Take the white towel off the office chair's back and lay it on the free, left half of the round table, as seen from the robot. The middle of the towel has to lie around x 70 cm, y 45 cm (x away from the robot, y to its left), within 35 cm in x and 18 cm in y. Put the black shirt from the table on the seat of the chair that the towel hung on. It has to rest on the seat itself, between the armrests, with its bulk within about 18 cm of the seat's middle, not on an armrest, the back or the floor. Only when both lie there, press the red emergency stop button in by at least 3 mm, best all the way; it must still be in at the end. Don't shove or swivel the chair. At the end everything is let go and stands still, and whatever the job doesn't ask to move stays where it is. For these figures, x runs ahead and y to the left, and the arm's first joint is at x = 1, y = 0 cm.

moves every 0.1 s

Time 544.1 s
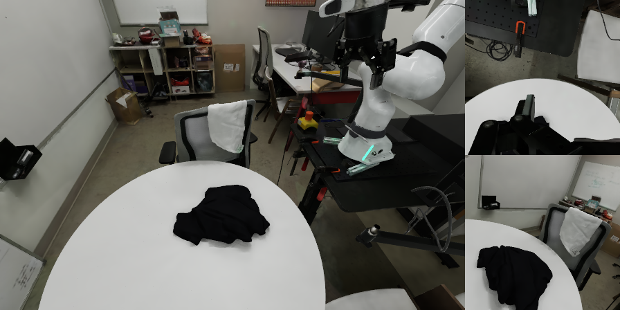C540 R581547372528596494532485406088e670475427

R493502508
R486503515500500502500
R478505523
R477505525501499503500
R480505522
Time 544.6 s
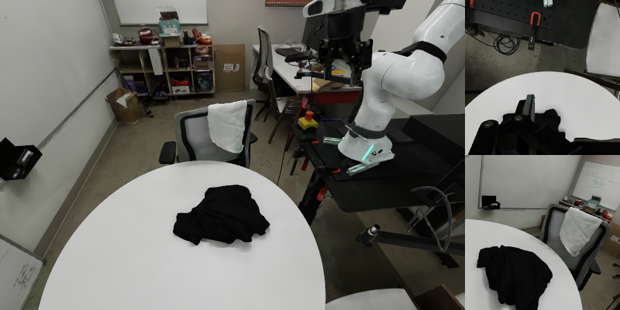C540 R573549382525597494532486406088e668475427

R480504522500499502500
R478504524500499502500
R475505527501499503500
R476505525
R476504525501500503500
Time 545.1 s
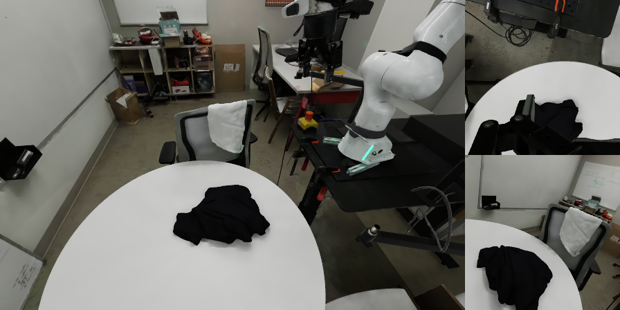C540 R561551394521598496534489407088e664473426

R476504526
R476505526500499503500
R476505526500499503500
R476505526501499503500
R477505526
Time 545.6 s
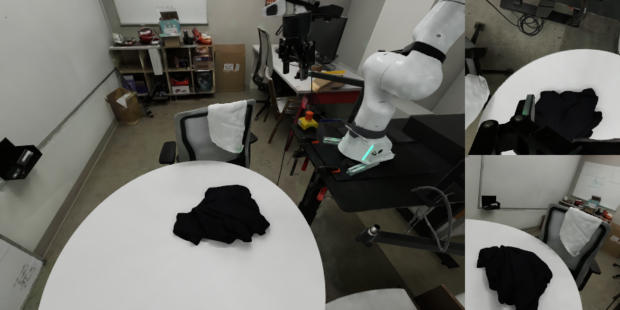C540 R549554408516599497535491407088e657472425

R475505525501499502500
R475505526500499503500
R477504526500499503500
R477504526501500503500
R476504526
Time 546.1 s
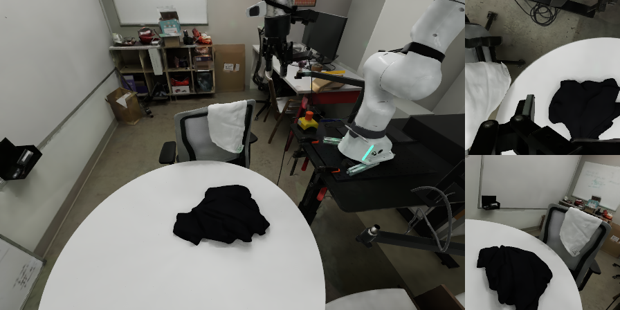C540 R537557422511599498536494407088e649470425

R476505526500499502500
R476505527500499503500
R476505527501499503500
R476505525501499502500
R475504525501499502500
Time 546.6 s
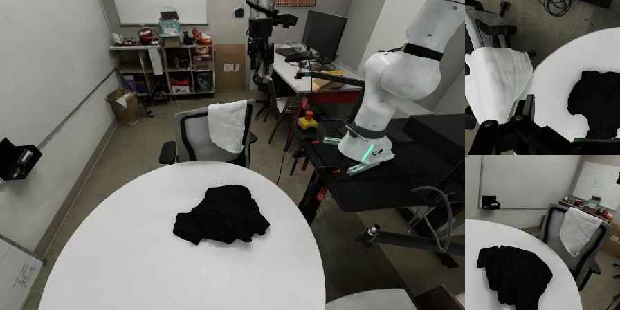C540 R525559435507600499538496408088e638470425

R476504527500499503500
R477505526
R476506526500500502500
R475507525501500502500
R476508524500499503500
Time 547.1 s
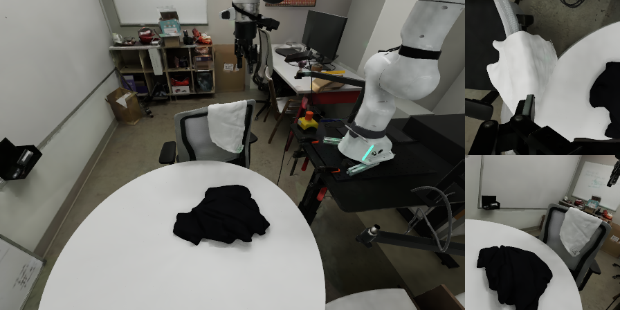C540 R512563449502600500539499408088e627471426

R478509524
R479509523
R485506514500500501500
R489506509
R492506509
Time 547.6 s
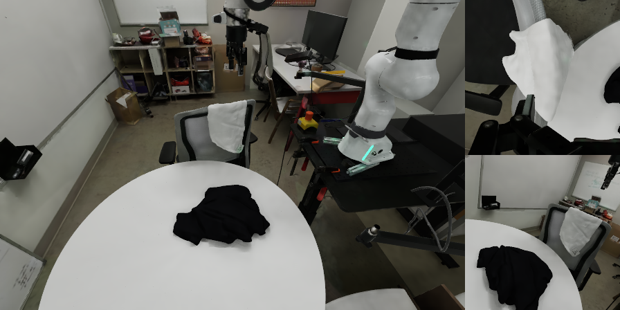C540 R505567458500600500539500408088e618474426

R491509511
R490508509
R493504506
R495502506
R495503505
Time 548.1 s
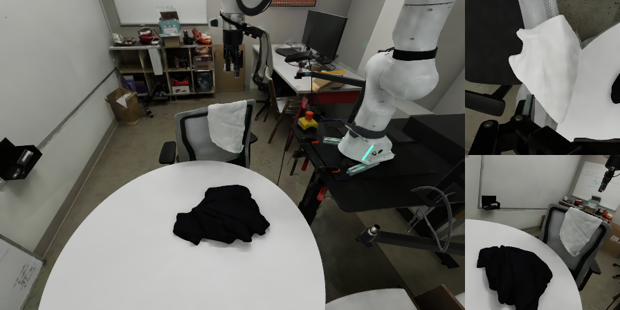C540 R502570462500600500539500408088e613475427

R494504505
R494504505
R495503505
R497501503
hold
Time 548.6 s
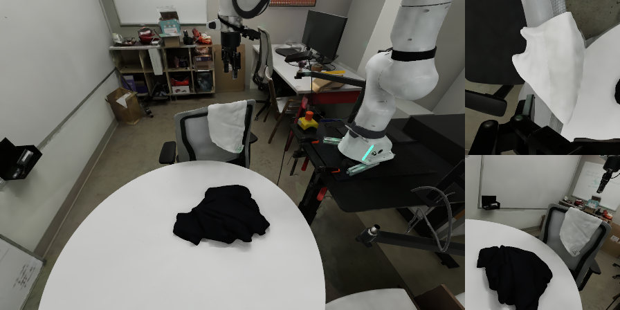C540 R500572464500600500539500408088e610476427

hold
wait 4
R499510500
R498519500
R496531500
R496535499
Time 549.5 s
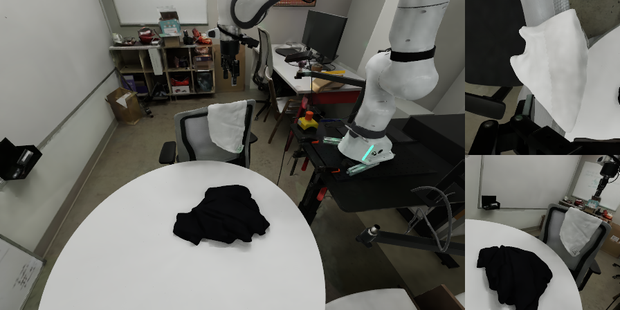C540 R499581464501600500539499408088e607478427

R497526499
R497525499
R497528499
R497533499501501500500
R497530500
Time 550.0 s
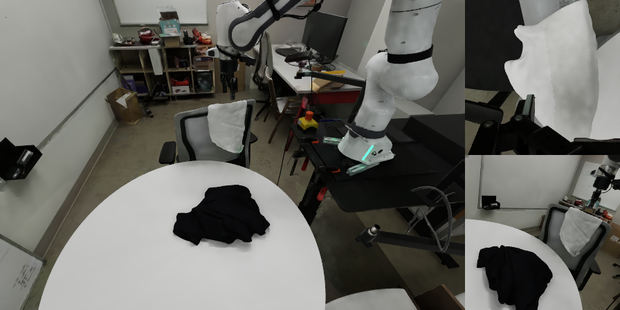C540 R498596463501600500539500408088e600481427

R499520499
R500515500
R500514500
R499512499
R499509499
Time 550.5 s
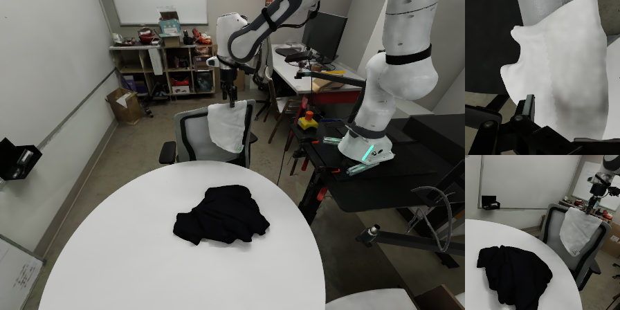C540 R498604463501600500539500408088e597483427

R499507500
R500508500
R500508499
R499508499
R499506500
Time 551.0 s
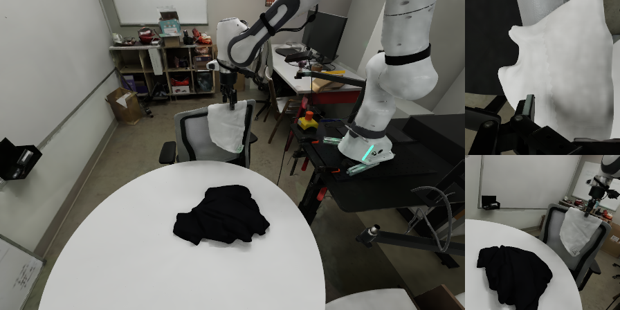C540 R498607463501600500539500408088e595484427

R499503500500500501460
R499501499500500501460
R500500499499500500460
R501500499499500500460
R501499500500500500460
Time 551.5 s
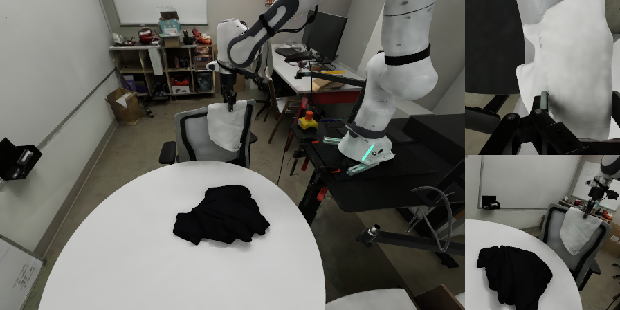C540 R497608463500600500538500408063e595485428

R501500500500500500460
R501500500500500500460
R501500500500500500460
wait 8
R500489500
R500477500
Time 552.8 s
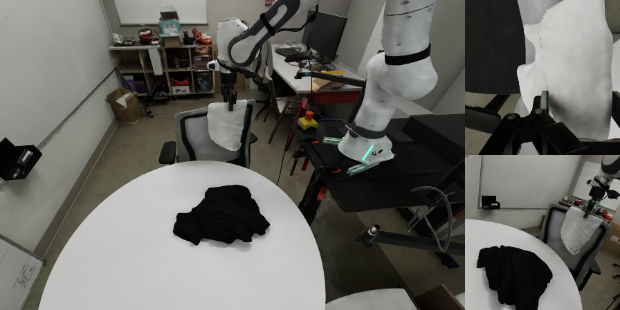C540 R498606464500600500539500408062e597484428

R500460499
R499453499
R499448499
R499446500
R499443500
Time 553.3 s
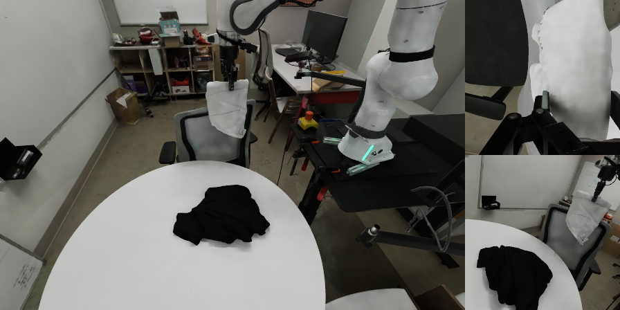C540 R498580463500600500539500408060e606478427

R498443500
R498445494
R498447488499501500490
R497464476498503500490
R496480470497504499490
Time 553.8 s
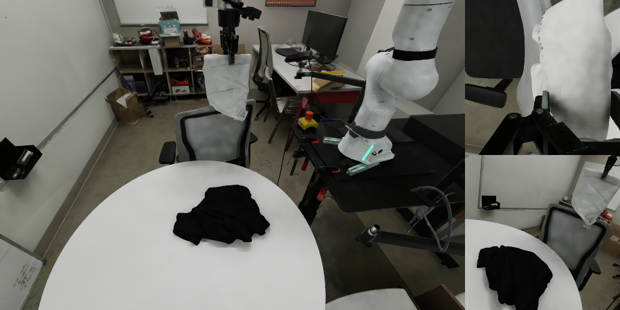C540 R498555457500600498536498407060e613475426

R494492466497504499490
R495493480498502500490
R496495480498503500490
R497500472497504500490
R496501461496504500490
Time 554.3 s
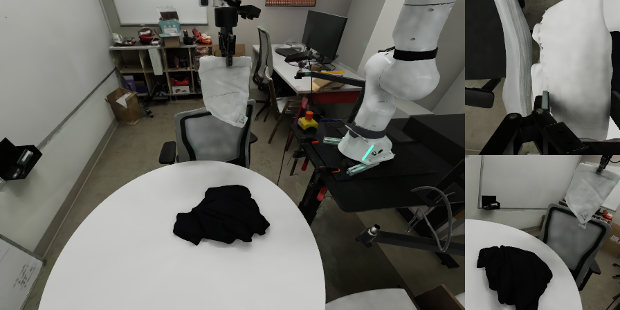C540 R496554442502600493530493405060e613475424

R497500474497503501490
R497500479497503501490
R496500471497504501490
R495501461497504500490
R496500474498503500490
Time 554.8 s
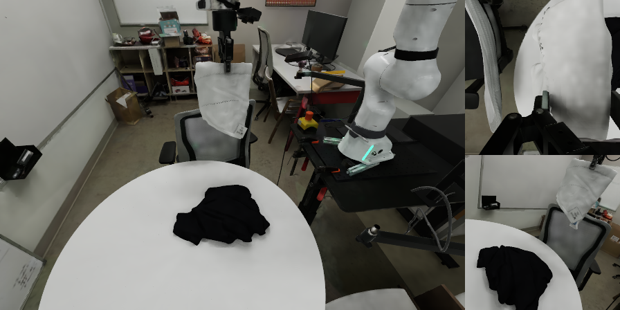C540 R495555426502599488523488403060e614475422

R496500478497503500490
R495500472496504501490
R495501461496504501490
R496501475498503501490
R496500478498503500490
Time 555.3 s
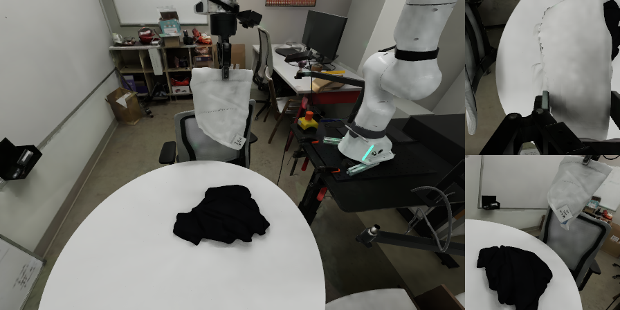C540 R495556413501599483517484403060e613475420

R496500472497504500490
R495501461496504500490
R495501474497503500490
R495502478497503500490
R495503471496504501490
